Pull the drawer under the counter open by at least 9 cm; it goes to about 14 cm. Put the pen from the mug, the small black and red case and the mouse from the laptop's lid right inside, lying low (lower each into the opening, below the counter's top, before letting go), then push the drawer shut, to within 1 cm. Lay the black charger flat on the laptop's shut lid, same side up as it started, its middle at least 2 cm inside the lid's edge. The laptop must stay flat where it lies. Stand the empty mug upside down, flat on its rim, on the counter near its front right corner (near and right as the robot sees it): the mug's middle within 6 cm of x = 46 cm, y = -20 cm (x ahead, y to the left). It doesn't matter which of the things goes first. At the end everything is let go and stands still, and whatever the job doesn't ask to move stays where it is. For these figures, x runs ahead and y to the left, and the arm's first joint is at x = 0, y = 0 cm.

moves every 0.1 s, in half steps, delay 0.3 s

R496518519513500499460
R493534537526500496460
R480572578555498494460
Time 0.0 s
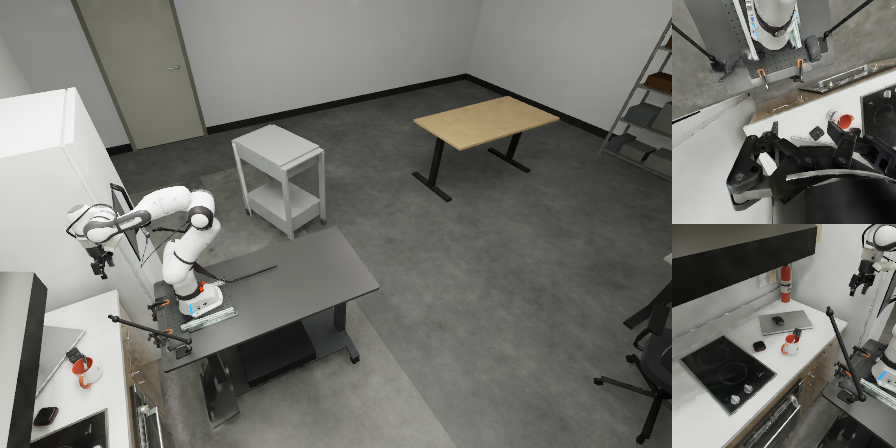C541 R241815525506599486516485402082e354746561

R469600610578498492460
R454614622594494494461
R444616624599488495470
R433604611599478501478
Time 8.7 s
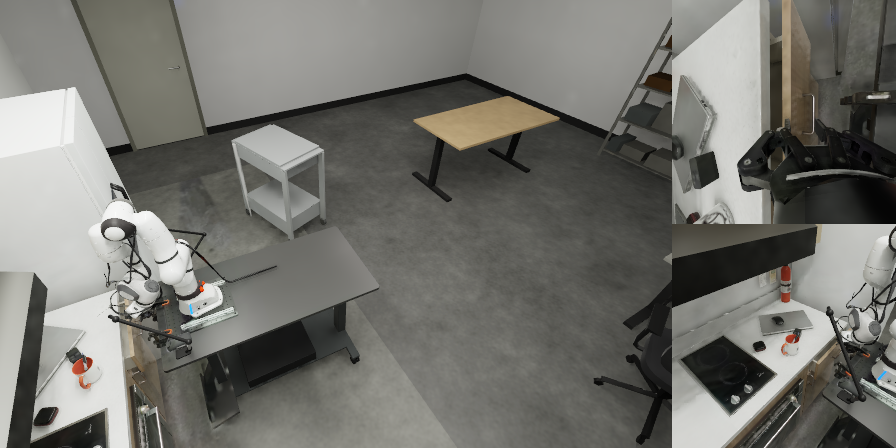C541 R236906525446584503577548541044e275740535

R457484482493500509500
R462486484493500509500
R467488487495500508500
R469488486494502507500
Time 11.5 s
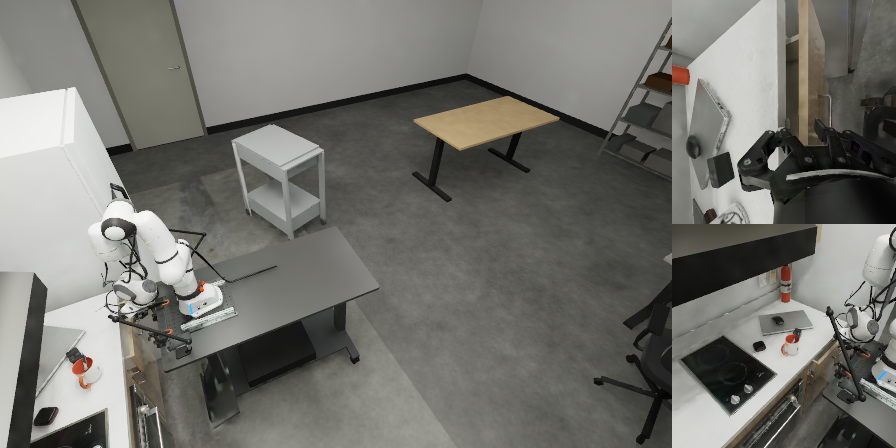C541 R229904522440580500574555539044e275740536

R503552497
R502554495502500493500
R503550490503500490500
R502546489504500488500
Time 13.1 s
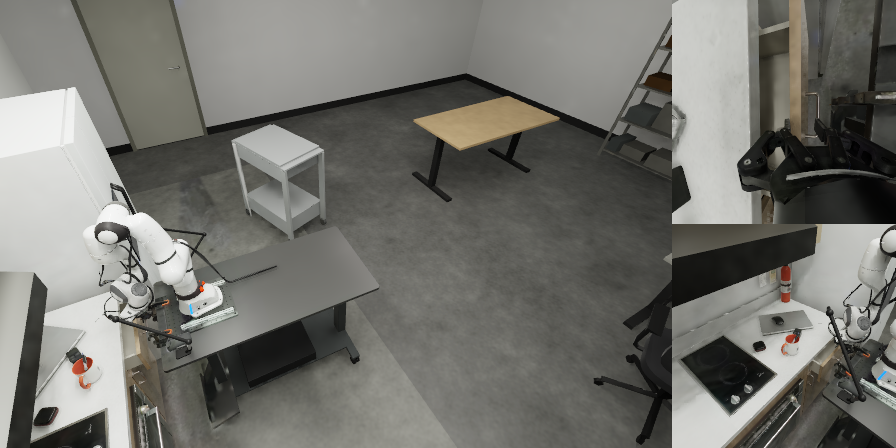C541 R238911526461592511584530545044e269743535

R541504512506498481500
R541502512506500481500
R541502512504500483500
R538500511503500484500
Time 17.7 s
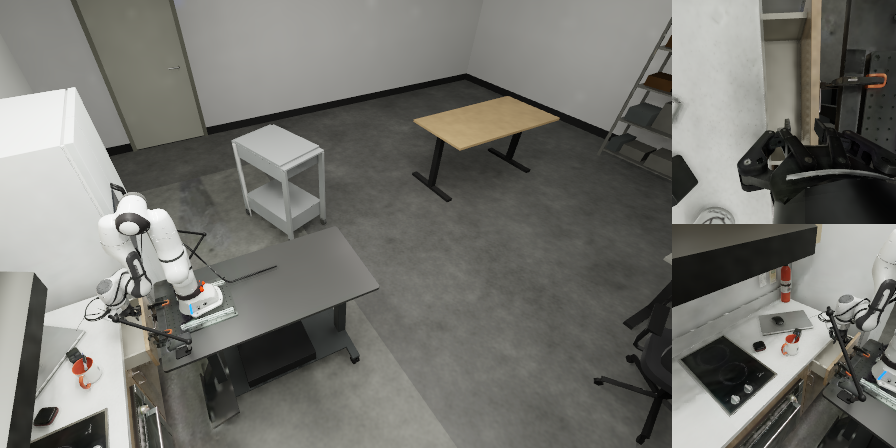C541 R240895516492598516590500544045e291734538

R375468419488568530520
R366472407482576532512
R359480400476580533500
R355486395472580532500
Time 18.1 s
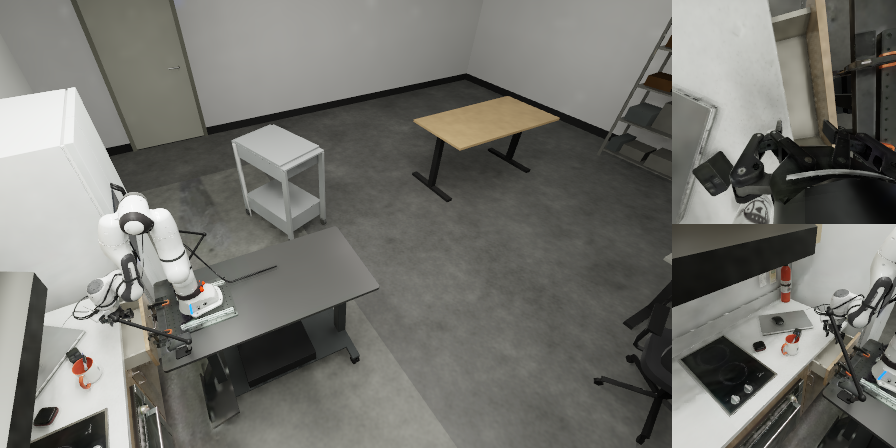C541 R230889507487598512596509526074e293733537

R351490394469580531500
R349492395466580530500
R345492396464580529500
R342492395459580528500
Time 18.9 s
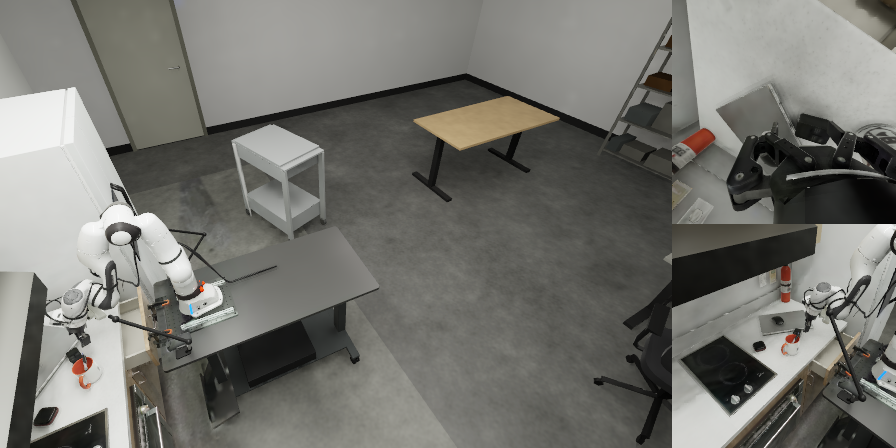C541 R196879477462592497577530443082e280739526

R340492394449570524500
R342494395449568524500
R373524424464548518500
R404552451480530514500
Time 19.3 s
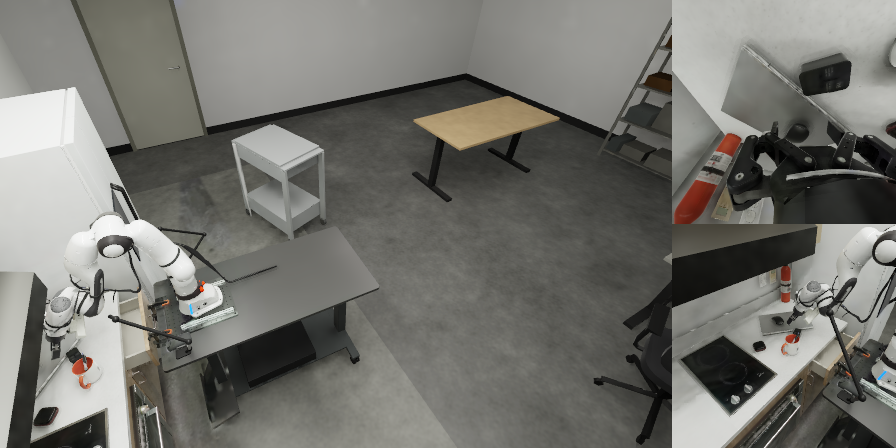C541 R178875461451587490546516412082e274746516

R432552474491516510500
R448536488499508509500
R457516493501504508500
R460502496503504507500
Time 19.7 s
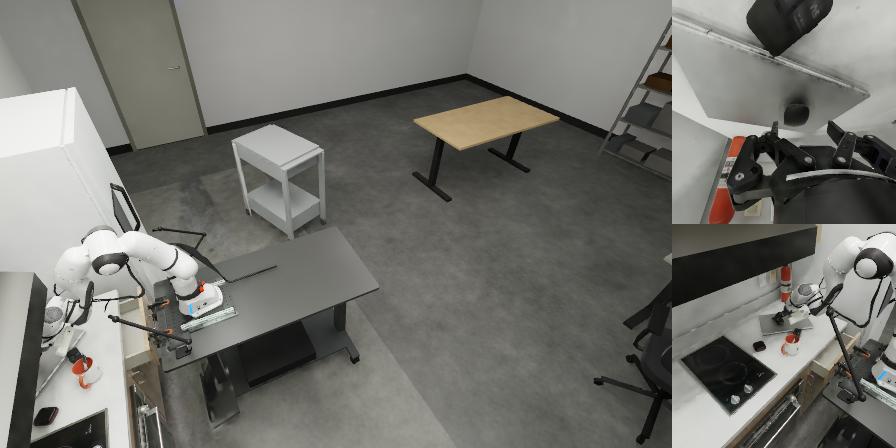C541 R166877451443581486523499403082e271754504

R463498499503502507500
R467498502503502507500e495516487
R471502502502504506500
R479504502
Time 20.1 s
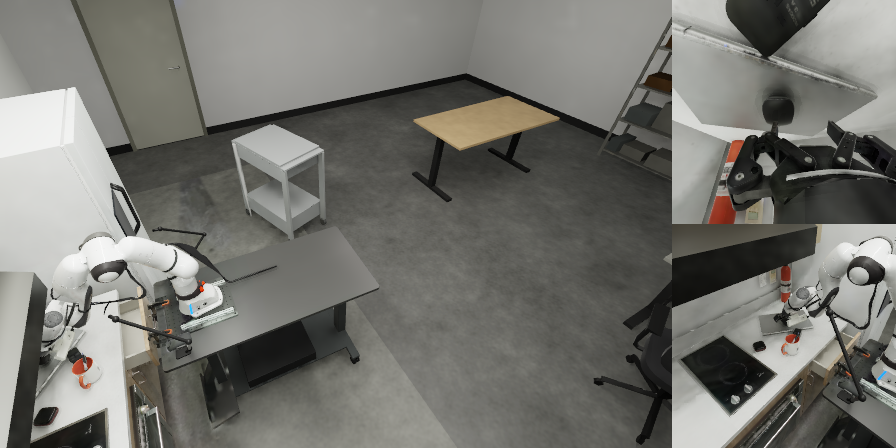C541 R164881449442581486521498402082e269759499

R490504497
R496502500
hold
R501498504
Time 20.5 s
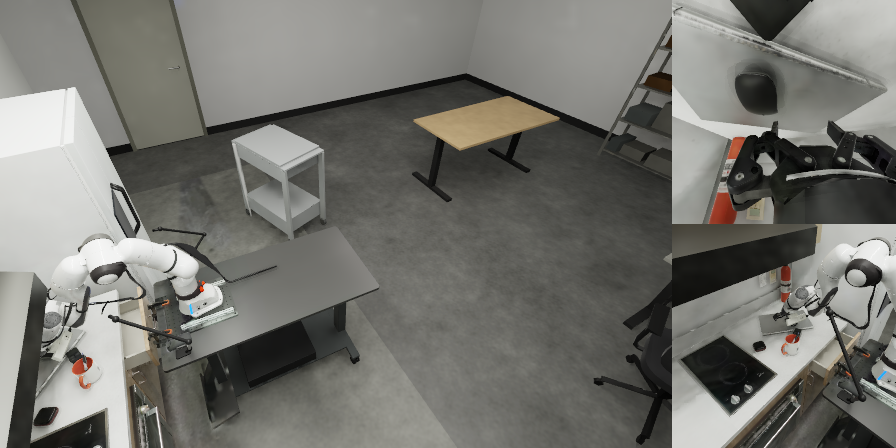C541 R160880450440579487520499402082e268760498

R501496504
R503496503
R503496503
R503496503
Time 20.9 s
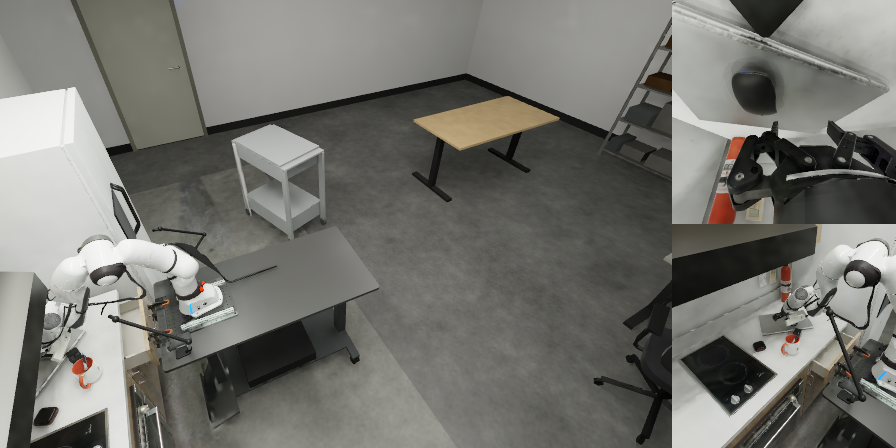C541 R159881449440579487520499402082e268761498

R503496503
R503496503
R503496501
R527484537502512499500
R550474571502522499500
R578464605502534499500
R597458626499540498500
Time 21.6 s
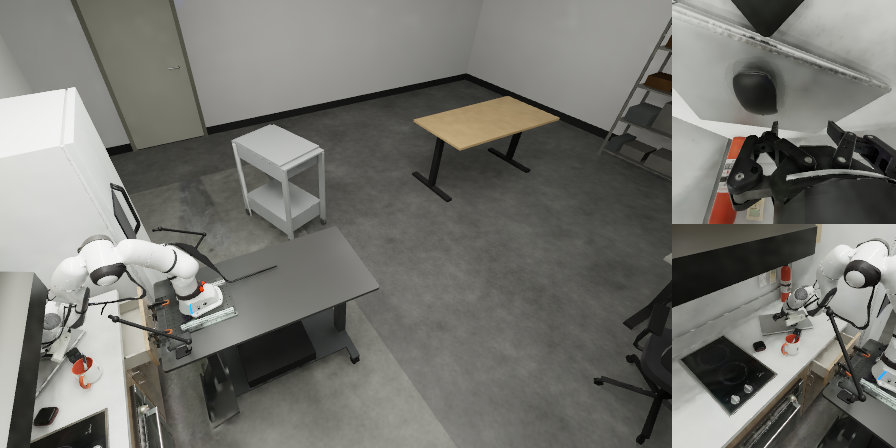C541 R159881449440579488520500402082e268761498

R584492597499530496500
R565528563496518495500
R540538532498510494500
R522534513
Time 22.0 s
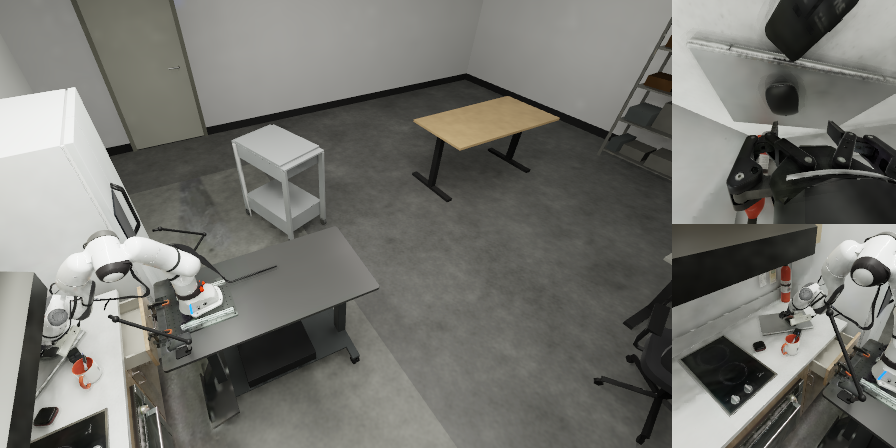C541 R166876463437578499504501400082e277755497

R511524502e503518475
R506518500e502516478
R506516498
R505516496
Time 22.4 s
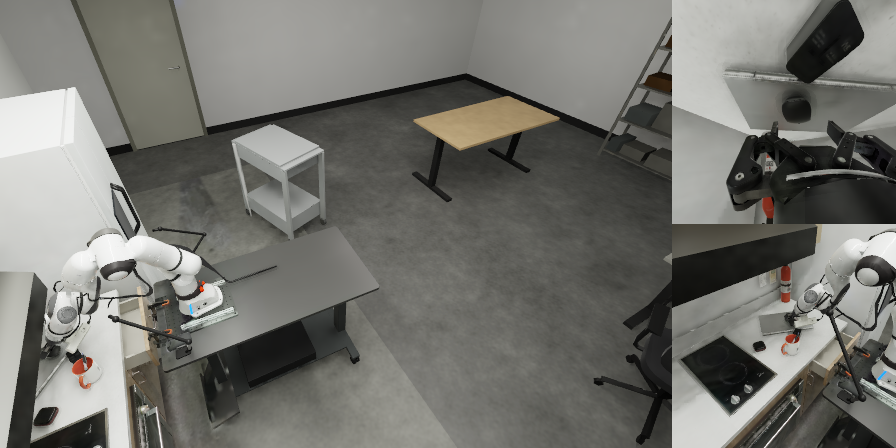C541 R172878469438578503497501400082e281753497

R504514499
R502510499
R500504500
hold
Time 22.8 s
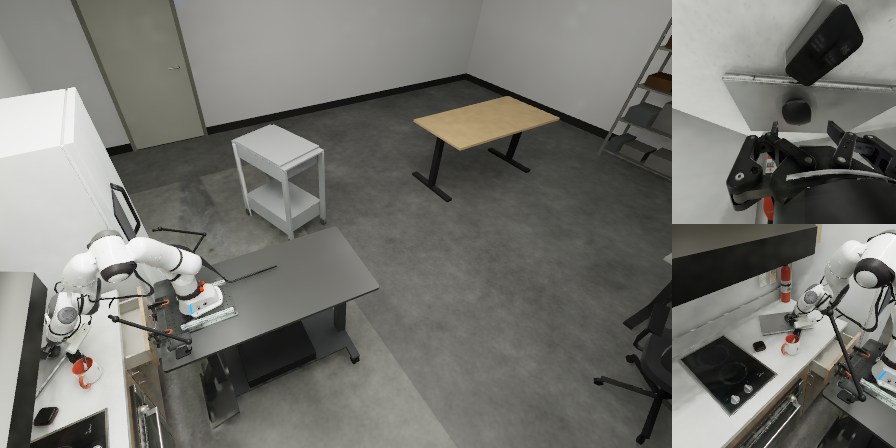C541 R172879469438579503497501400082e282754496

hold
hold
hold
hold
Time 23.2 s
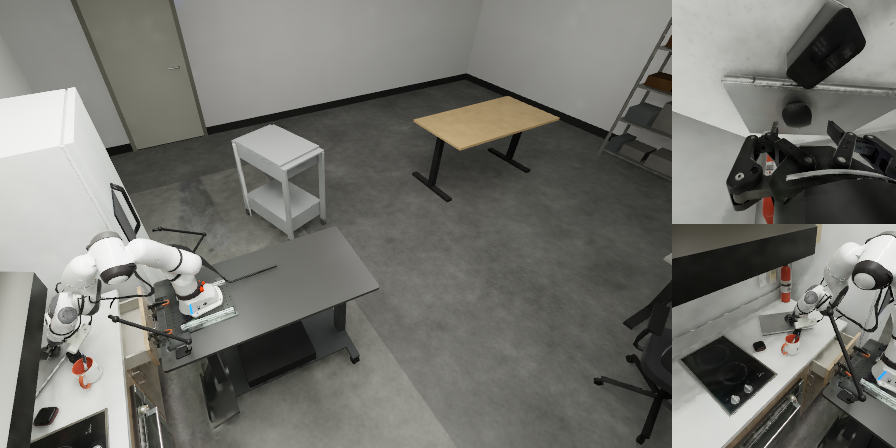C541 R172881469439579502497500400082e282755495

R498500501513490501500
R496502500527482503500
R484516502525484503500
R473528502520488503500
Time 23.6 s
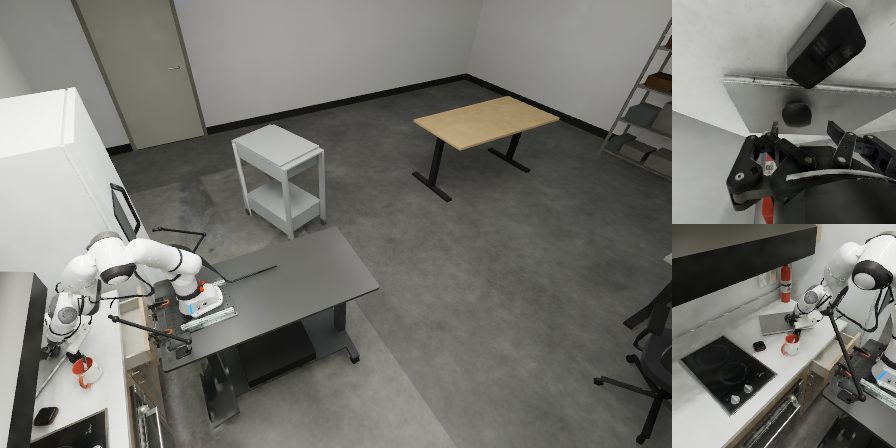C541 R172881469439579502498501400082e282755494

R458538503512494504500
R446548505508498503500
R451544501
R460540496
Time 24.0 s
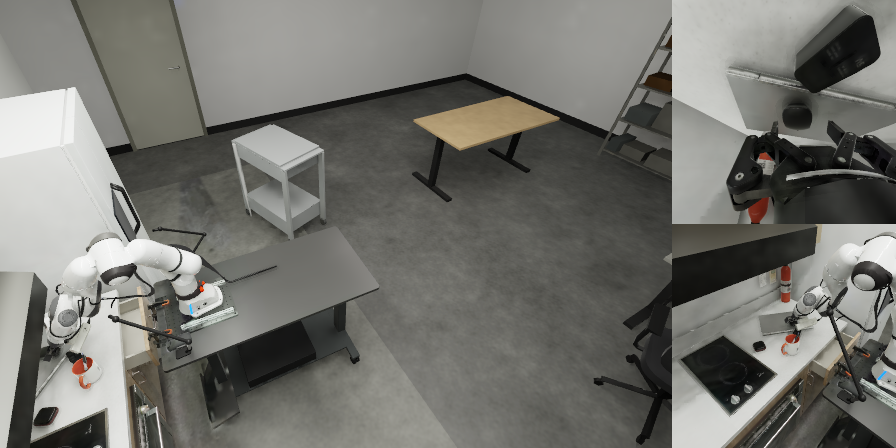C541 R172883469439579504507511401082e281756493

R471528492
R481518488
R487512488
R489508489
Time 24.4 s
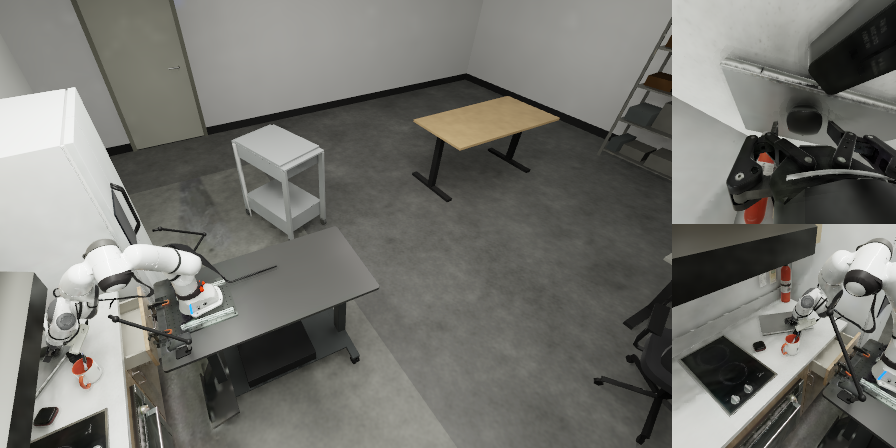C541 R167888471438578507508515401082e278761490

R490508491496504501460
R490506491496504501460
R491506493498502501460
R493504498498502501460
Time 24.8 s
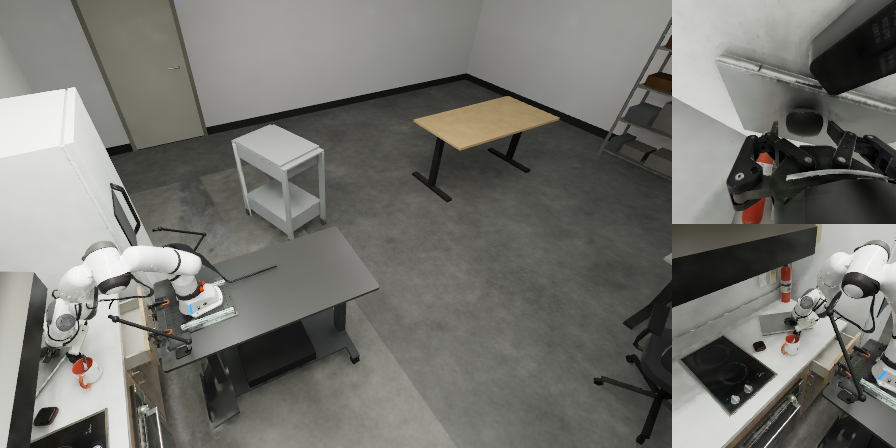C541 R166889470438578507508515402081e277763489

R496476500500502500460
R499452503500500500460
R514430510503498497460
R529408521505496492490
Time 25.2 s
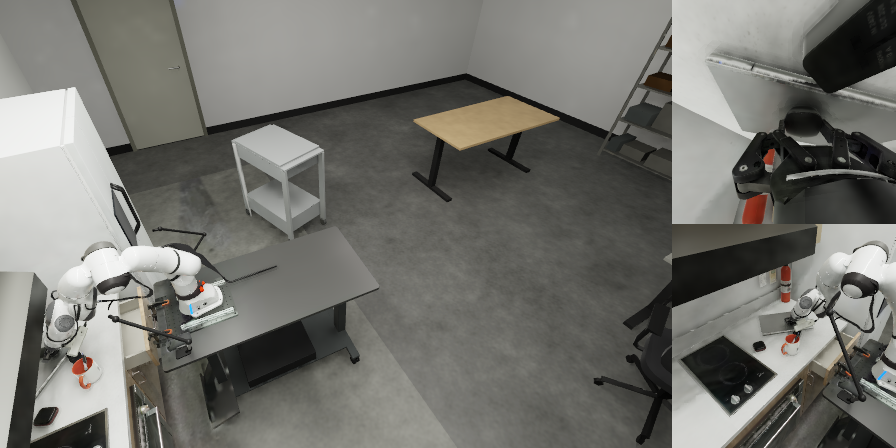C541 R165889469438578506507513401062e276763490

R581420549510492475490
R630440577513490461490
R671460600516484447490
R695470612516480440490
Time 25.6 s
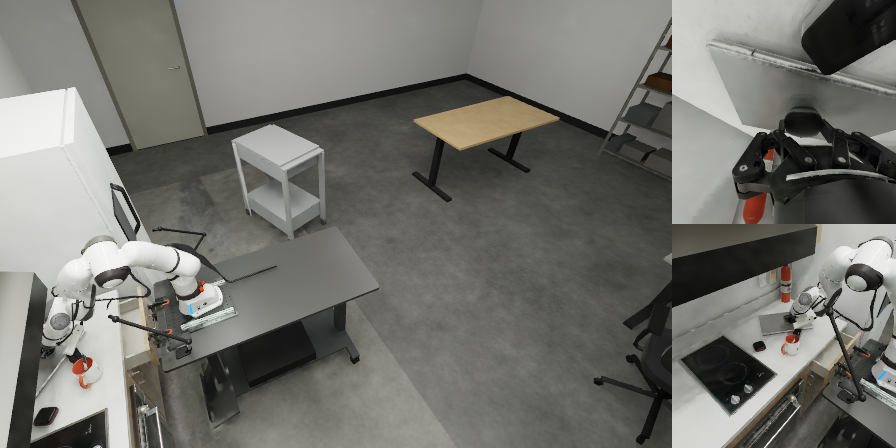C541 R164884469438578506508513401062e275758496

R706476614515476439490
R712478612513474437490
R713480609511474438490
R710482606509472439490
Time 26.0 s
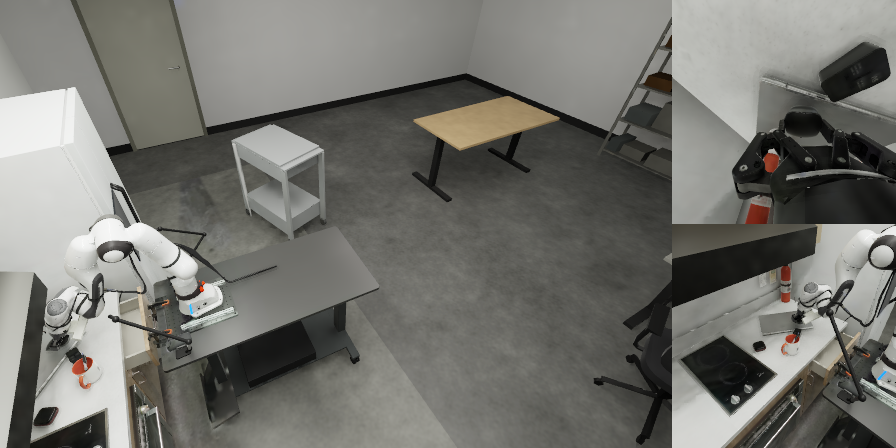C541 R180880480457590509515516402062e277745515

R708482603504472438490
R706484602502472437490
R705484600498472439490
R700484597495472438490
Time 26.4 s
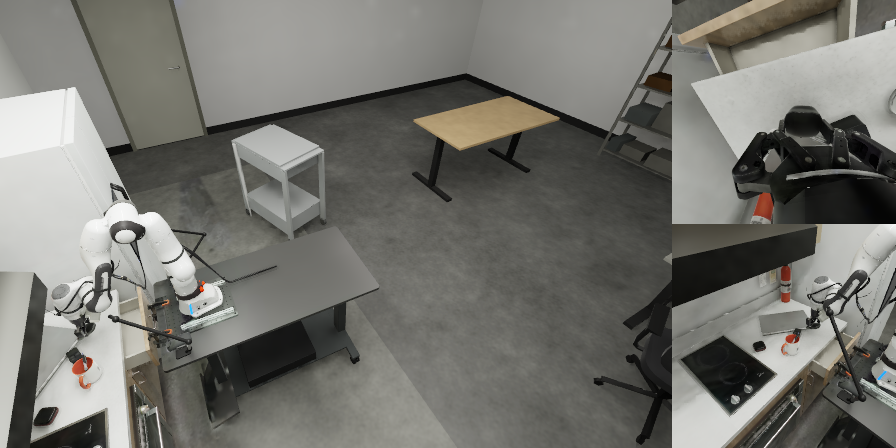C541 R205880496485598512528516405062e287736530

R660500572492478452490
R620516546491484465490
R582518520492488479490
R559512510494490485490
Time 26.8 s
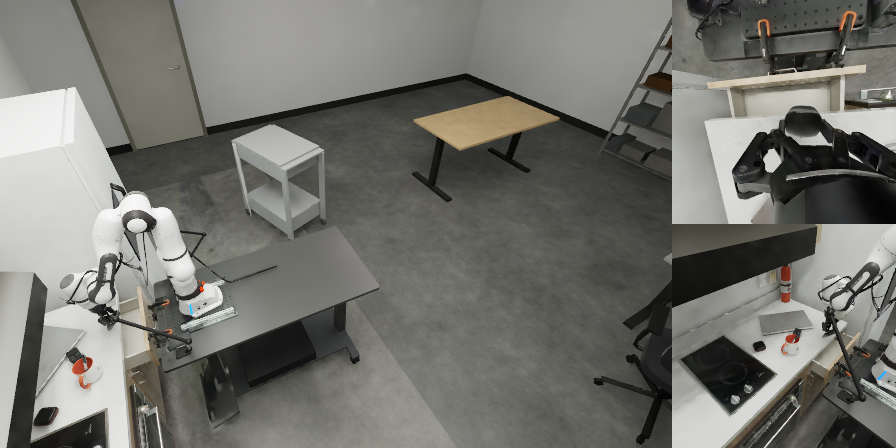C541 R226879509510598515540510409062e296733539

R545504500494492489490
R538500498495492491490
R535500497495494491490
R536500499495494491490
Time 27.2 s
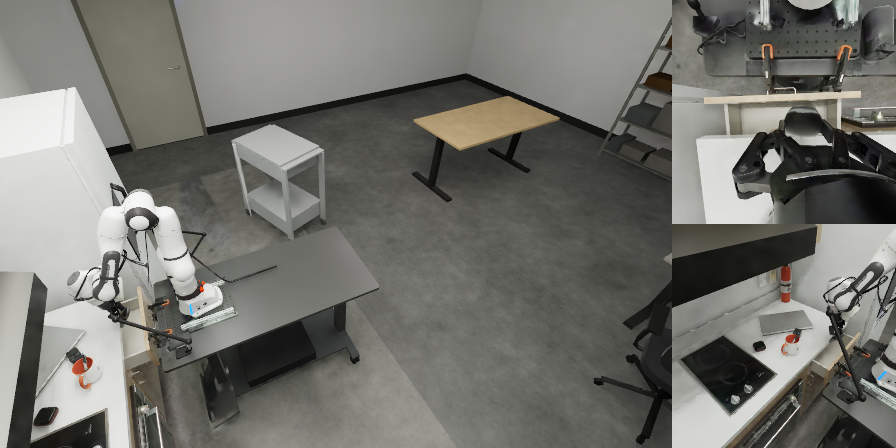C541 R237881515520597514544504410062e298732542

R532498499495496493490
R523496498496496495490
R514494497
R506494498
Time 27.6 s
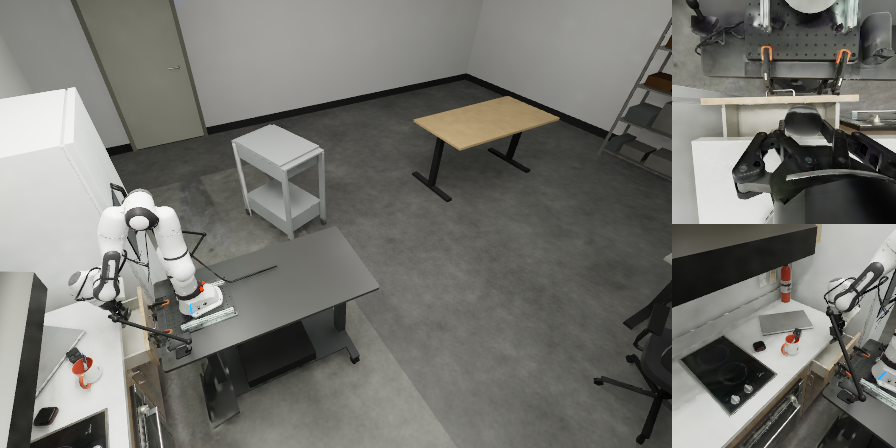C541 R238882515521597513546502411062e298732542

R502496499
hold
hold
hold
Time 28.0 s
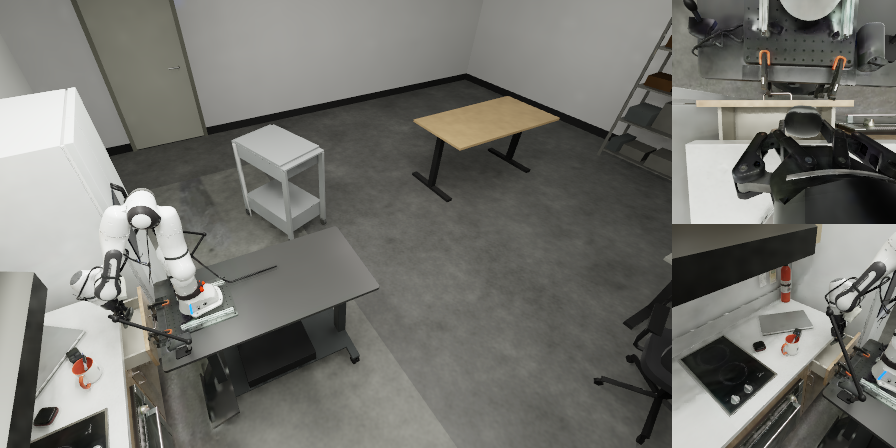C541 R241882515523597512547500412062e299732544

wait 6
R498512501
R498522501
R498546501
R496566500
R493584498
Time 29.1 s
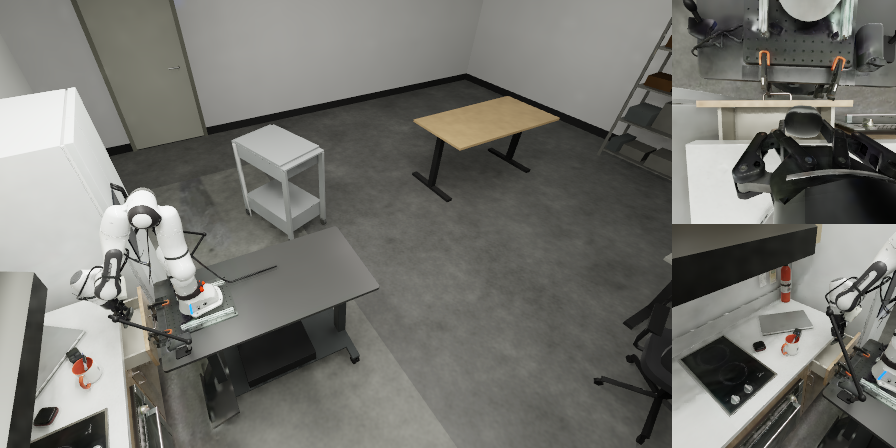C541 R242881515523597512547499412062e299732544

R492594501
R488598502
R488598502
R483594500501498508490
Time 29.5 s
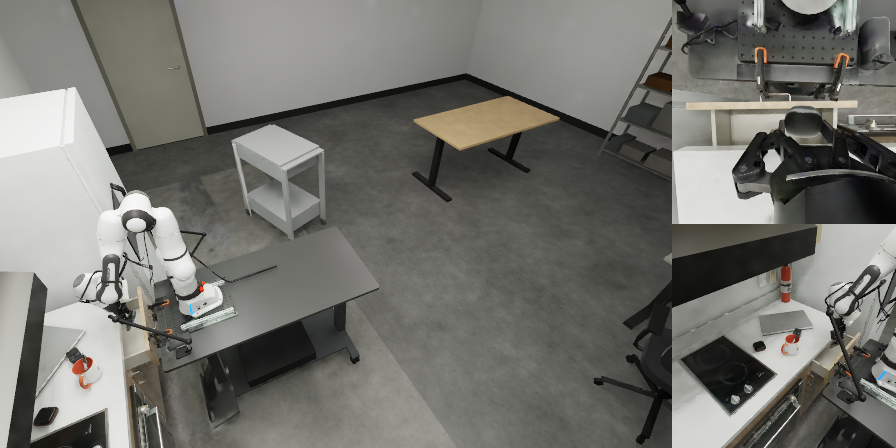C541 R243888515524596511546498411062e294733538

R479590495499498513490
R474584493493498522490
R472580494489498528490
R473576497488498530490
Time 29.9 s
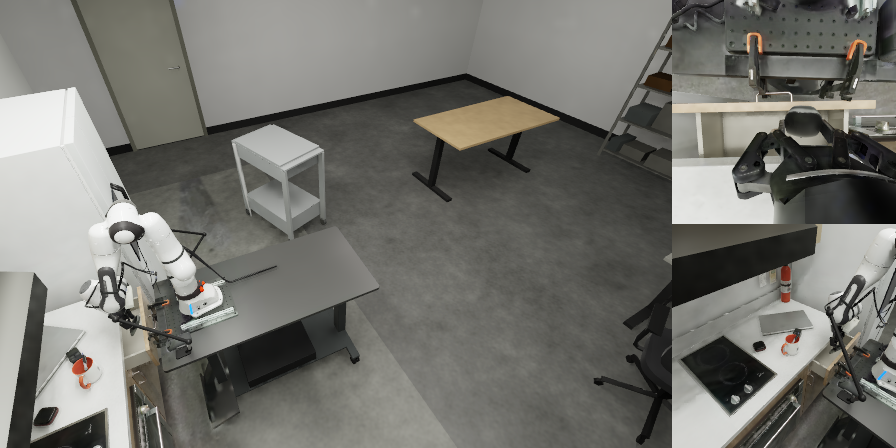C541 R243899515524596510546498411062e285737529

R477572502488498530490
R482568505490498525490
R486564503491498521490
R490562502493498515490
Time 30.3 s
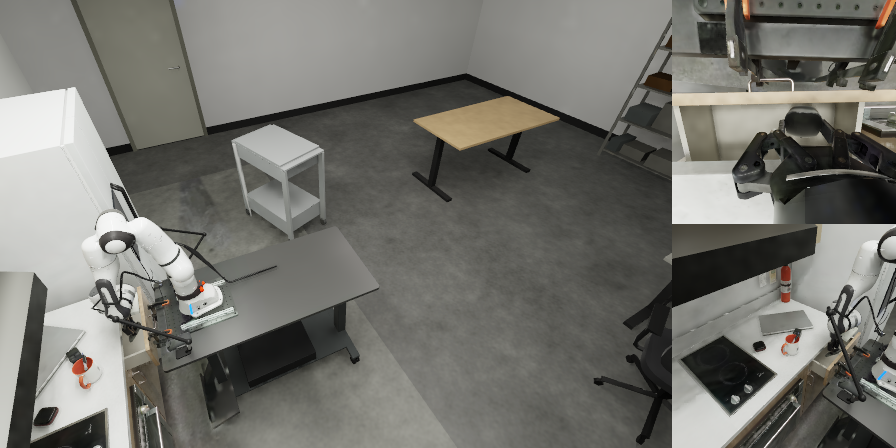C541 R240911513511599505546499411062e274744521

R490560497493498511490
R491558493495498508490
R487558488495498508490
R486558486495498508490
